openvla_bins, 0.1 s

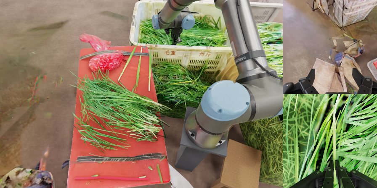R 222 -334 1352, -1 56 83, -29 -79 53, 7. L -324 427 31, -47 37 80, 29 -79 54, 87. Camera 1120, 1 -56 -83

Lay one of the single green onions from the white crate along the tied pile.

128 126 124 128 128 128 19 128 128 128 128 128 128 254
